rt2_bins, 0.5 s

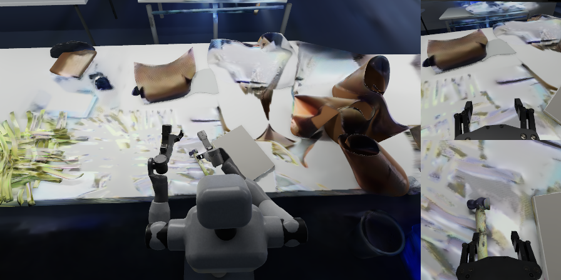R 515 78 91, 54 26 -80, 43 -90 1, 56. L 572 231 245, 95 -14 -29, -15 -99 0, 72. Camera -177 43 1282, 55 -1 -83, -2 -100 -1

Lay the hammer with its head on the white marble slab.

0 132 148 120 126 134 134 56 128 128 128 128 128 128 0
